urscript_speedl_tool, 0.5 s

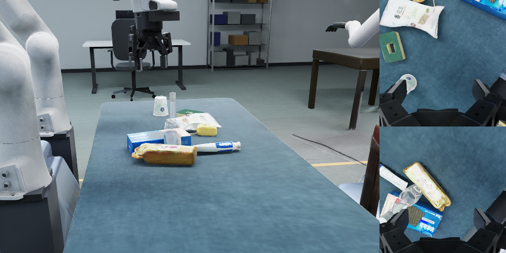R -111 161 1067, 3 100 -3, -70 0 -71, 85. L -170 154 1496, 8 100 -4, -70 3 -71, 85. Camera 477, 0 30 95, 100 0 0

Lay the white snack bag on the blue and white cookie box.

speedl(in_tool([-0.047, -0.158, -0.029, 0.10, 0.09, -1.09]), a=5) # right
rq_move(0) # right
speedl(in_tool([0.072, -0.107, -0.015, 0.11, 0.07, -1.04]), a=5) # left
rq_move(0) # left
